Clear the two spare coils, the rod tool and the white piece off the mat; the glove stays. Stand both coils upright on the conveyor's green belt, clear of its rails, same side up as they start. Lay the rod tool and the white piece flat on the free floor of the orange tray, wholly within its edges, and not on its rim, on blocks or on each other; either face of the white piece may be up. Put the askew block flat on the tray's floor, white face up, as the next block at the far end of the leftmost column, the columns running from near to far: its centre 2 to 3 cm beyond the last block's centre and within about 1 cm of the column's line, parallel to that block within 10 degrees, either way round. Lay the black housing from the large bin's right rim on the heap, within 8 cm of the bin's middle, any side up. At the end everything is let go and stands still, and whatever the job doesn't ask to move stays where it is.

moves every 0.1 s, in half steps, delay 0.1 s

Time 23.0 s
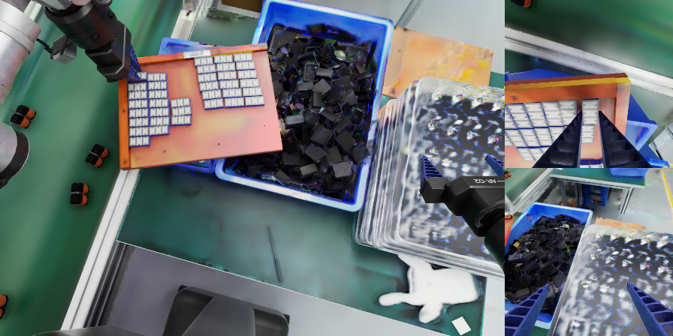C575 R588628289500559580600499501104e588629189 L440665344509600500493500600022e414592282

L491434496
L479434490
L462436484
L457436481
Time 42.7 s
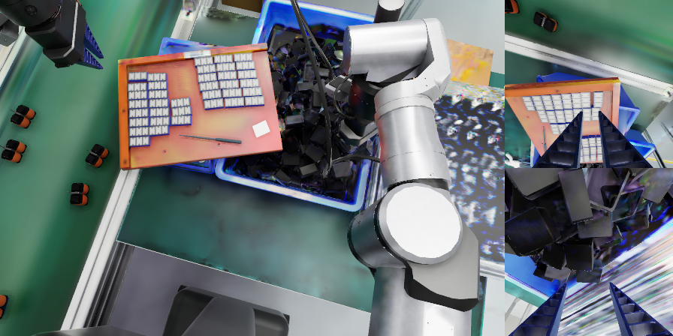C575 R563670305510599487581500558057e543592255 L428643339509600501493500600022e402583278

R504510499503506495500
R508520498508512488500
R507524494506508491500
R505522495507504494500e596506479
R509516494505508497500e638500477
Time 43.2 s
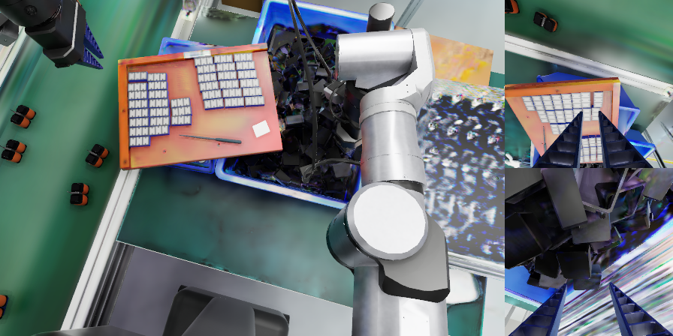C575 R564674305514598488584494555057e538595255 L428643339509600501493500600022e402583278

R515514495505502495500e659492476
R521518491502500491500e657484479
R523520491502500491500e649472480
R519510494503500493500e642456484
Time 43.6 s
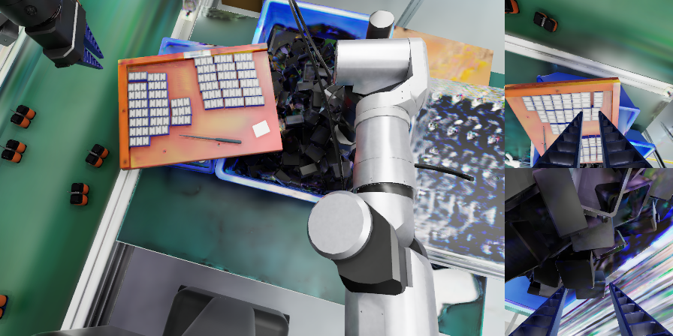C575 R564677305515598489585493552057e537601254 L428643339509600501493500600022e402583278

R502502498e638448487
Re638446487
Re638446487
R500500500500500500460
